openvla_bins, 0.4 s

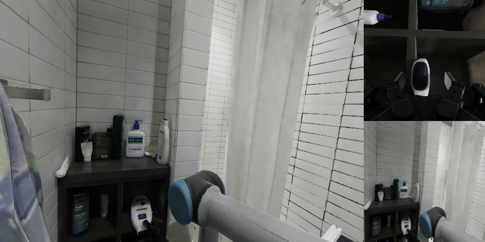R -165 490 648, -74 -17 65, 10 -98 -15, 66. Camera 576, 8 -99 -9

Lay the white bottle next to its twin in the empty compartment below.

134 129 120 128 128 128 197
